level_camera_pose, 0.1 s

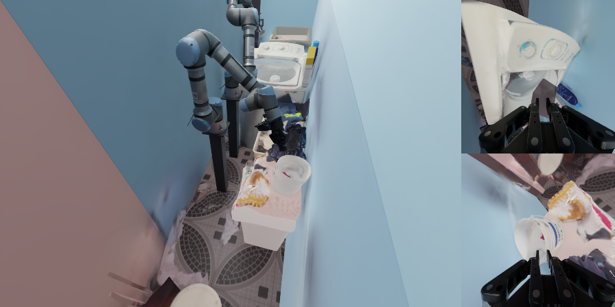R 243 779 762, 29 81 -51, -48 58 65, 21. L 266 637 2179, 48 71 -51, 81 -58 -4, 19. Camera 1738, -3 73 69, 100 4 0
R561695440529581449452558565021 L567659795548571449581442496019

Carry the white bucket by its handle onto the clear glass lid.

R558698444539571442450570551021 L567659795548571449581442496000
